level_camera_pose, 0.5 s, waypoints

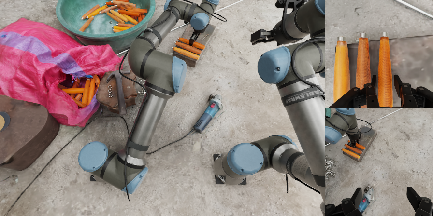R 375 543 545, 0 87 50, 100 1 -2, 88. L 177 892 906, -18 98 10, 50 0 87, 38. Camera 977, -1 89 45, 100 1 0
R594636386500587550600501498088 L544723476482598510550500587038

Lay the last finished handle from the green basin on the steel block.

L515699486485599509548500588035
